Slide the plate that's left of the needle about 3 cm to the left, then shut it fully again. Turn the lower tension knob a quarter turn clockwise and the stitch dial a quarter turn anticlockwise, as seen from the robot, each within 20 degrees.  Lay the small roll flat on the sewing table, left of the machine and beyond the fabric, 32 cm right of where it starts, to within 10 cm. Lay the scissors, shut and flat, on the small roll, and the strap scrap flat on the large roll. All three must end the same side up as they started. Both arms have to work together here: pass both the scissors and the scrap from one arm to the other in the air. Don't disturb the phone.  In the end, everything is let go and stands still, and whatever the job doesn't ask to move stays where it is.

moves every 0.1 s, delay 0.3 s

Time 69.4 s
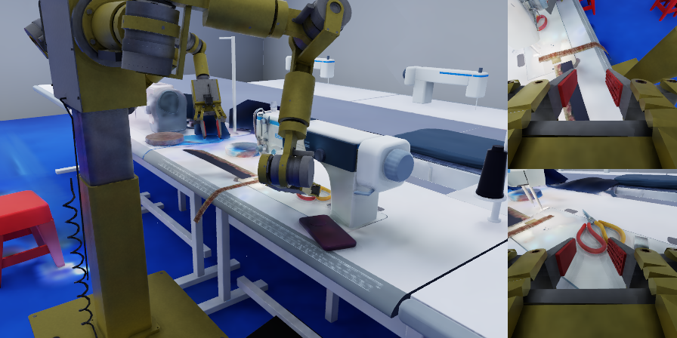C519 R538612536533546583593500463047e531507495 L468589602517577438403500474043e389561666

R504501505
R506501506
R506500507
R505500507
R505500506500501500500
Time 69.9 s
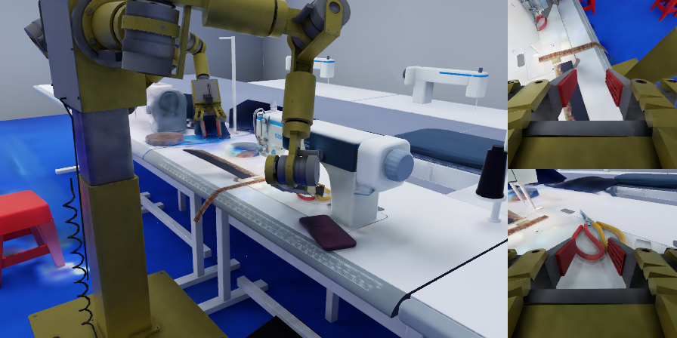C519 R541614539533546583593500463047e530507496 L468589602517577438403500474043e389561666

R505500506
R504500505
R503500504
R503500504
R503501504
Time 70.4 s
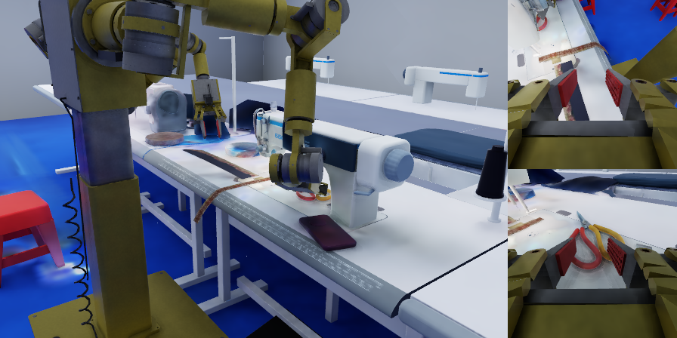C519 R544614542533546582593500462047e530505498 L468589602517577438403500474043e389561666

R503500503
R502500503
R502500503500501500500
R502500503
R502500502
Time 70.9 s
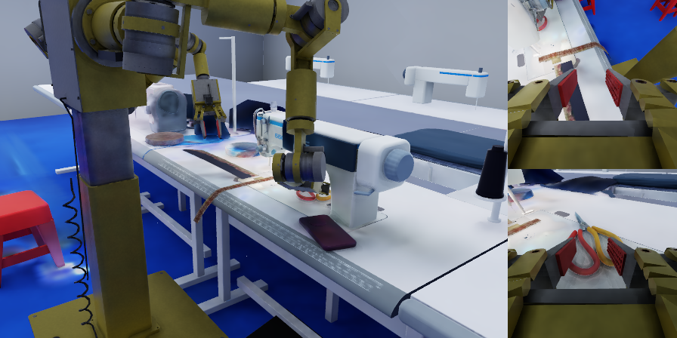C519 R546614544533546582593500462047e530505498 L468589602517577438403500474043e389561666

R501500502
R501500502
R502500502
R502500502
R501500502
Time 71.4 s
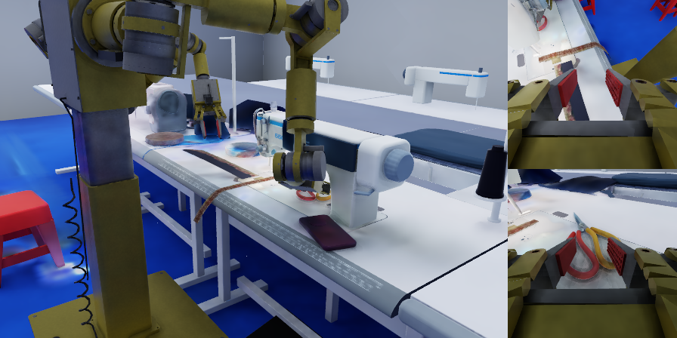C519 R546615545534546582592500462047e530504499 L468589602517577438403500474043e389561666

R501500502
R502500502
R502500502
R502500502
R501500502
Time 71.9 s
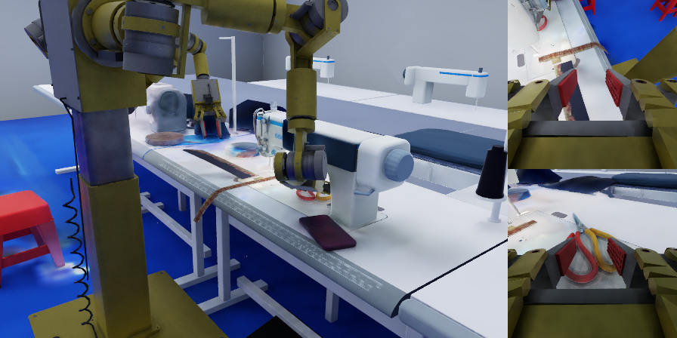C519 R547615546534546582592500462047e529504499 L468589602517577438403500474043e389561666

hold
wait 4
R500501502
R500501502
R499501502
R500502502
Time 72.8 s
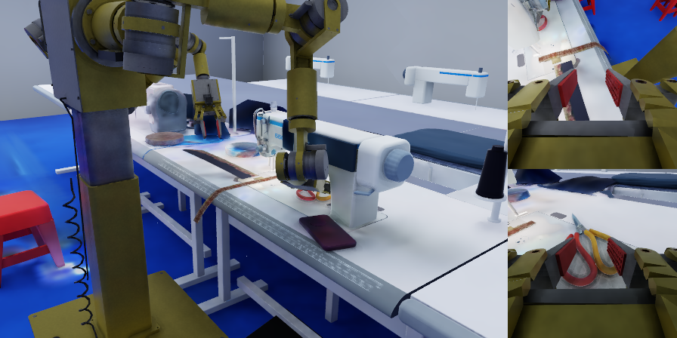C519 R548615547534546582592500462047e529504500 L468589602517577438403500474043e389561666

R500502502
R500502502
R500502501
R500501501
R500502501
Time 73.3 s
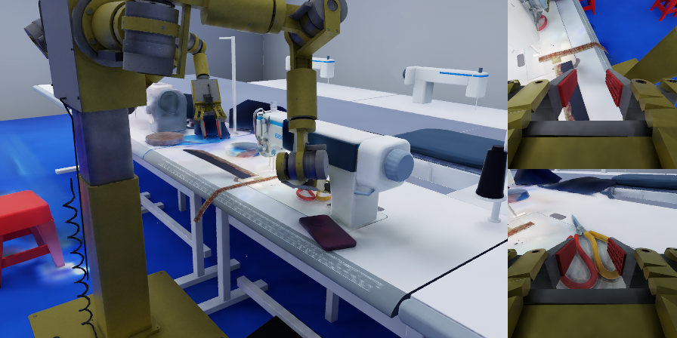C519 R549615548534546582592500462047e529504500 L468589602517577438403500474043e389561666

R500502501
R499502500
R499502500
R500503500
hold
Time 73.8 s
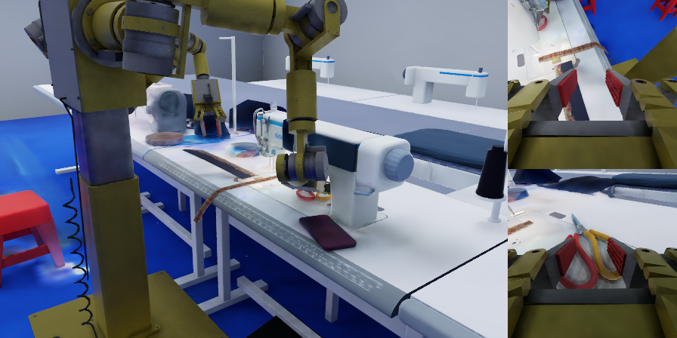C519 R549616549534546582592500462047e529505500 L468589602517577438403500474043e389561666

R500502500
R500502500
R500502500
hold
hold
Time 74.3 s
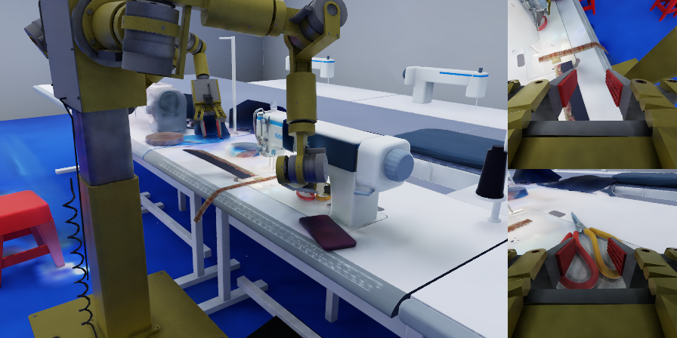C519 R549617549534546582592500462047e529506500 L468589602517577438403500474043e389561666

hold
R500499500
R499498499
hold
R500499500
R500498500
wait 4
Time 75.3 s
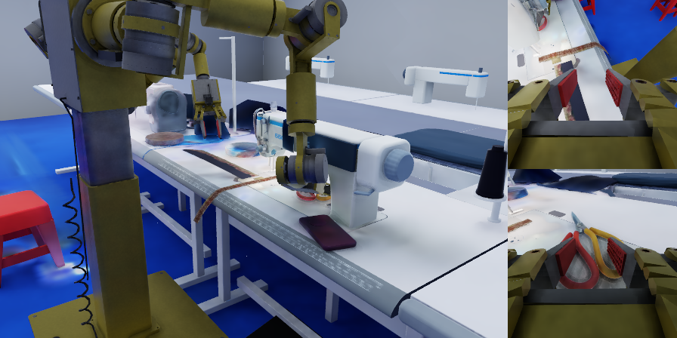C519 R549617549534546582592500462047e529506500 L468589602517577438403500474043e389561666

R500500494500500500488
R500500488500500500488
R499500488500500500491
R500500493500500500467
R500501498500500500467
R500500500500500500474
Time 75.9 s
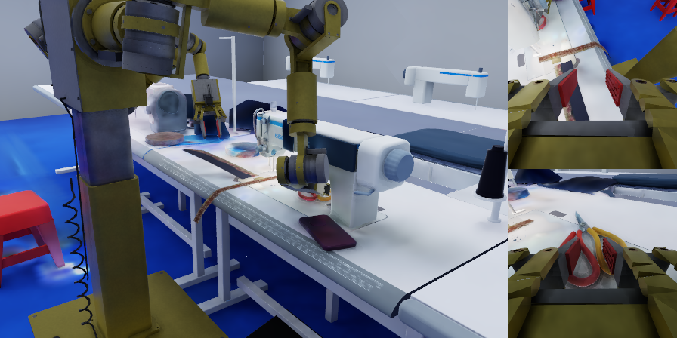C519 R548616547534545582593500462033e529506500 L468589602517577438403500474043e389561666

R500500500500500500474
R501500500500500500474
R501496500
R500492500
R496494496
R491497492
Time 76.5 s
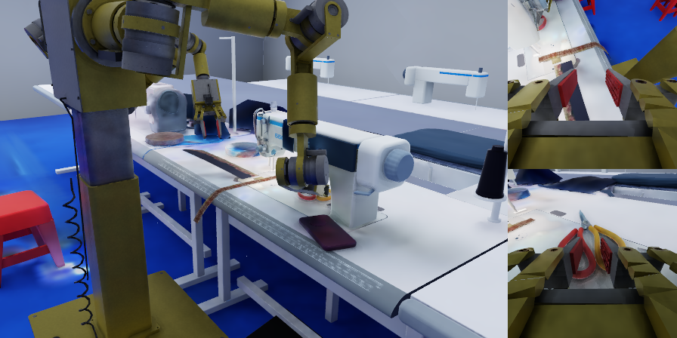C519 R548616546534545583593500462027e530506499 L468589602517577438403500474043e389561666

R489499490
R490499490
R493499494
R493499494
R491498493
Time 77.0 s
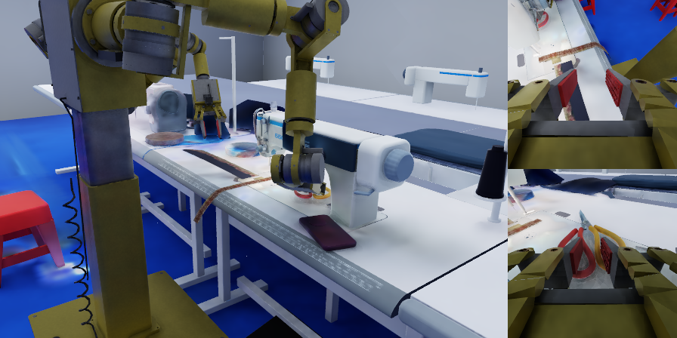C519 R545614543534545583593500462027e530506498 L468589602517577438403500474043e389561666

R489498491
R489498492
R489498492
R489498492
R489497492500499500490
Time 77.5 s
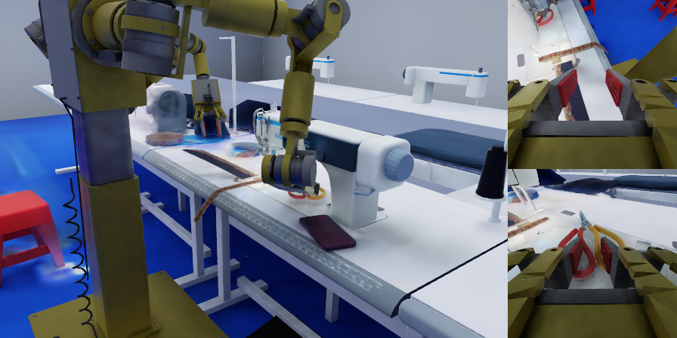C519 R540613539534545583593500462027e530507496 L468589602517577438403500474043e389561666

R488496493500497500490
R488496494500497500490
R489496494499497500490
R489496494499497500490
R489495494500497500490
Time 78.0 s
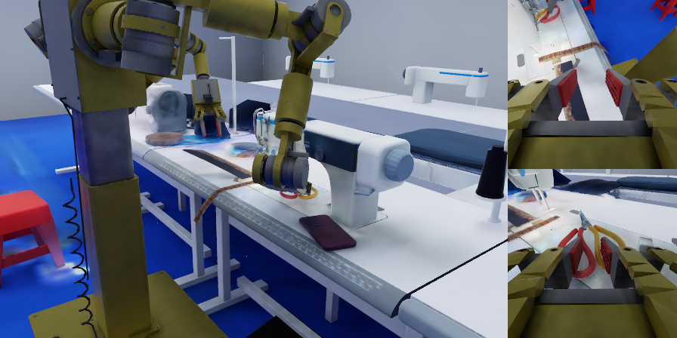C519 R533611535531545583594500465027e531509495 L468589602517577438403500474043e389561666

R491496495500497500490
R491497495500497500490
R489496494500497500490
R488496493500497500490
R488496493500497500490
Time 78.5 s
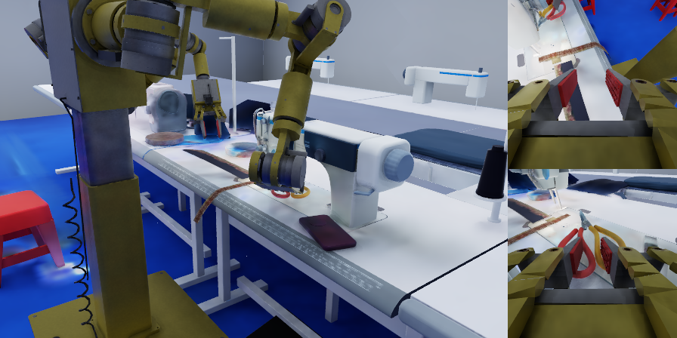C519 R527609532527546585595500470027e531509495 L468589602517577438403500474043e389561666

R489496494500497500490
R490496495500497500490
R491497495500497500490
R495498497
R496499497
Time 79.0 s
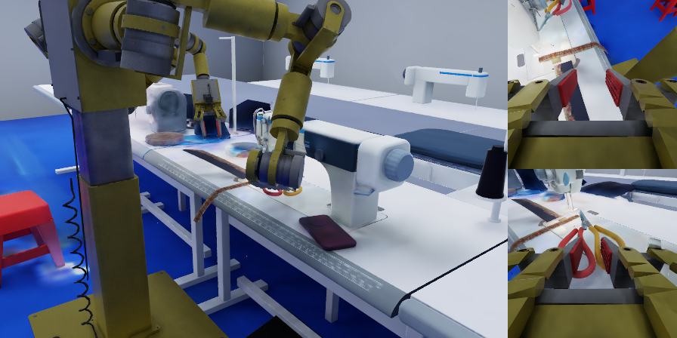C519 R521606530522545586597499476027e531511494 L468589602517577438403500474043e389561666

R494498497500499500490
R493498496500498501490
R494498496
R495498497500498500490
R495498498
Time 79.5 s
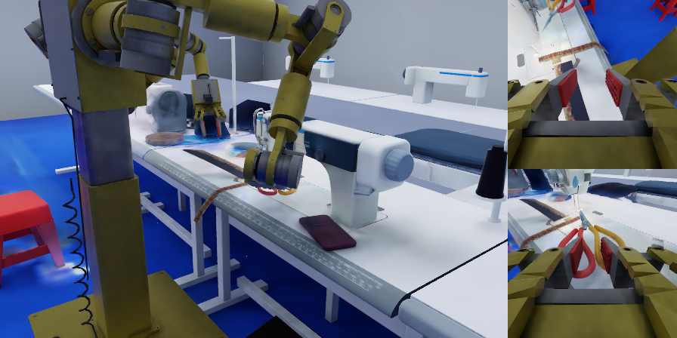C519 R518605528519545587598500479027e531511493 L468589602517577438403500474043e389561666

R496498498
R496499498500499500490
R496499498
R497499498500499500490
R497499498
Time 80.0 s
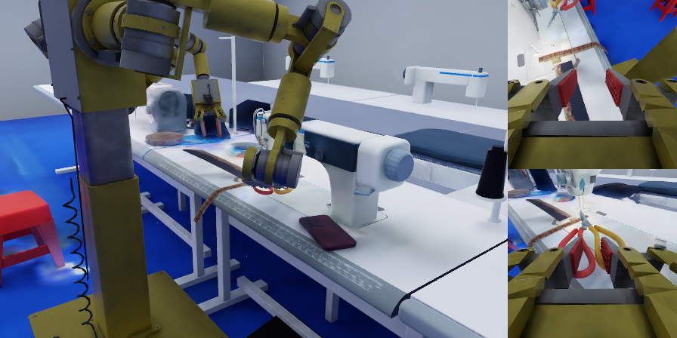C519 R515604526517545588598500481027e531512493 L468589602517577438403500474043e389561666

R498499498500499500490
R498499499
R498499499
R498500499
R498500499500499500490e502496497
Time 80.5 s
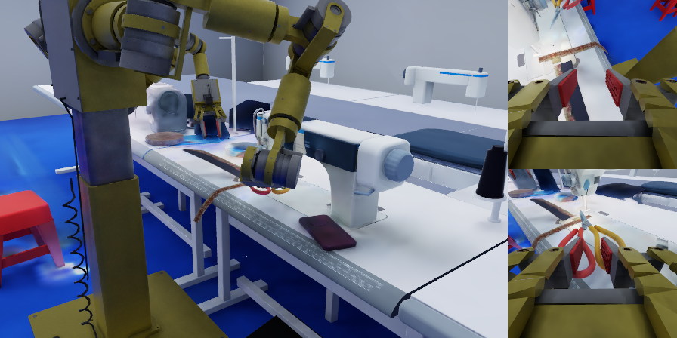C519 R513603525515545588599500483027e531513493 L468589602517577438403500474043e389561666

R498499499e502496496
R499498499
R498499499
R498500499500499500490
R498500499
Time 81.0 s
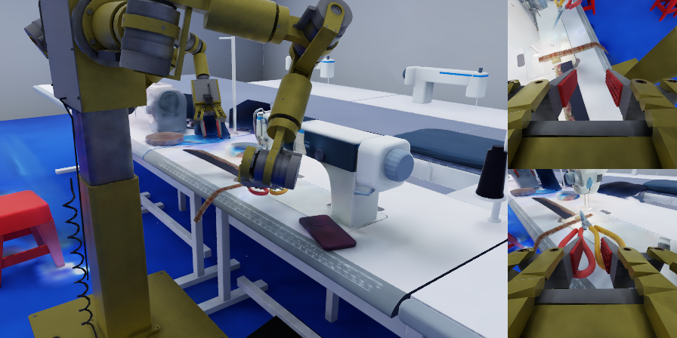C519 R512604524514546588599500484027e531513492 L468589602517577438403500474043e389561666

R498499499
R498499499
hold
hold
hold
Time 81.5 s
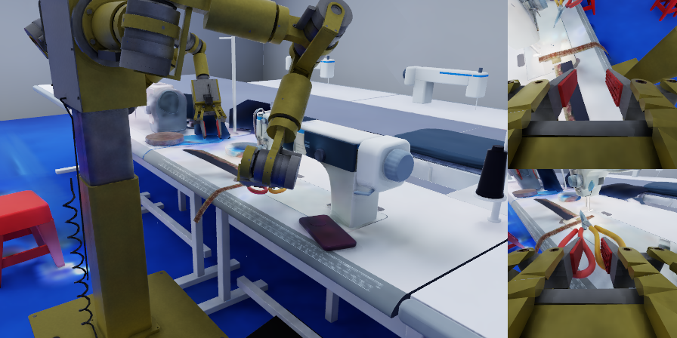C519 R511603524513545588599500485027e531513492 L468589602517577438403500474043e389561666

hold
R498502503499499500490e500497501
R493507512e500496502
R486512525499499500490e501497501
R478515537498499500490e502496500
R471513546498498500490e502494499
R465507555500496501490e503494498
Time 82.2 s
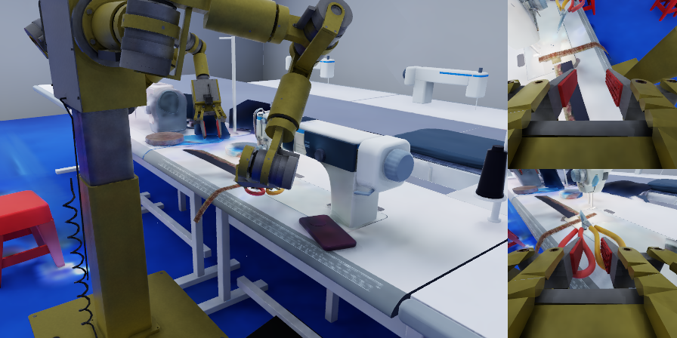C519 R508605528512547588599500487027e532512492 L468589602517577438403500474043e389561666

R461500558500494501490e503493498
R460490562501492501490e503491497
R460482561502491502490e504491496
R463475555503492501490e503493496
R470473545503493500490e503495496
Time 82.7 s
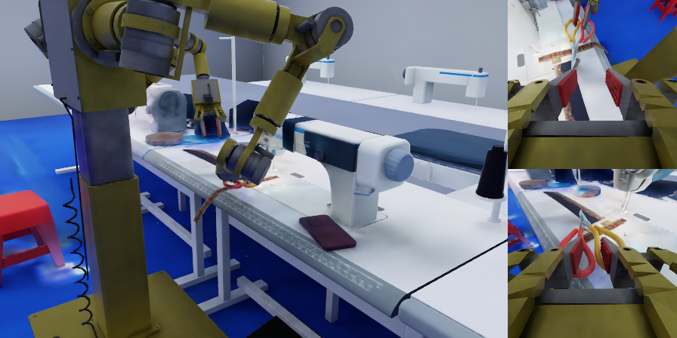C519 R491609555505549587600499495027e533508491 L468589602517577438403500474043e389561666

R476477534503493500490e502495496
R487486519502496500490e501497498
R496493508e500499499
R499498501
hold
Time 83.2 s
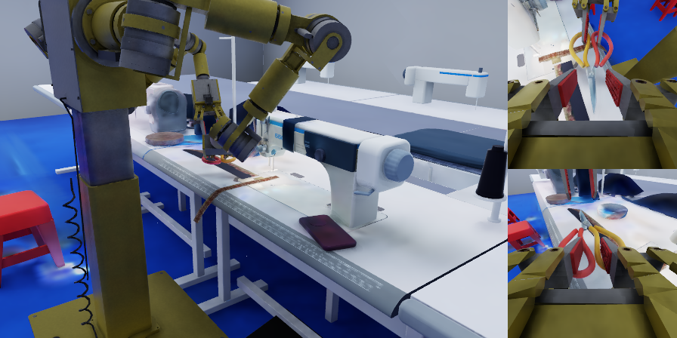C519 R475598579492546589600499509026e534505490 L468589602517577438403500474043e389561666

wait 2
L501511495500498500500e496506496
L501531485500495500500e486519487
L499534482500495501500e484521485
L498517490e492510492
L498503497
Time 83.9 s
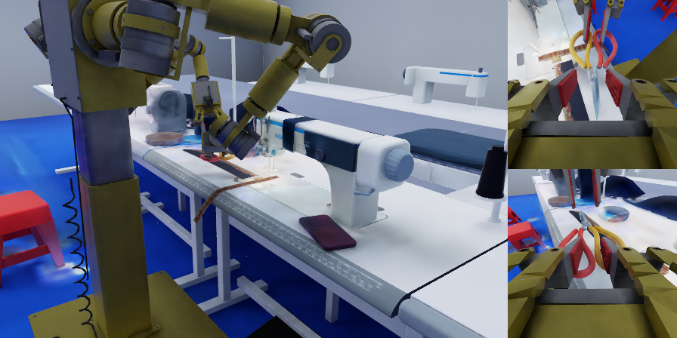C519 R474597580491545589599499510026e534505489 L469593601519577438404501472043e388563665

hold
hold
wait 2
L500500500500500500460
L500500500500500500460
L500500500500500500470
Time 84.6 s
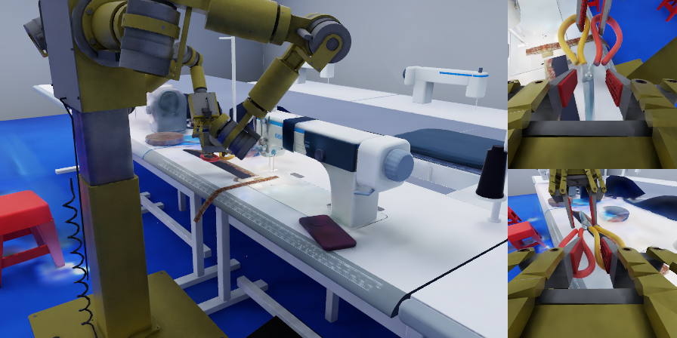C519 R474597580492545589599499510026e534505489 L467600598519577439405500469043e384567662

L500500500500500500480
L500500500500500500480
L500500500500500500480
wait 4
R501500500500500500514
R500500500500500500511
R500500500500500500511
hold
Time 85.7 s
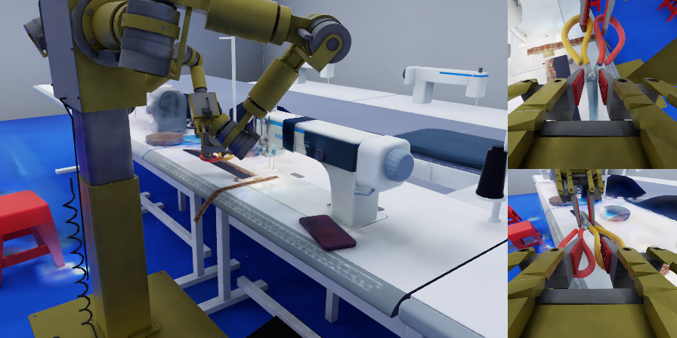C519 R473598579491546589599499511026e534505489 L468600598520577439405500469022e384567662

hold
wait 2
R500491500
R500482500
R501479495
R502479489
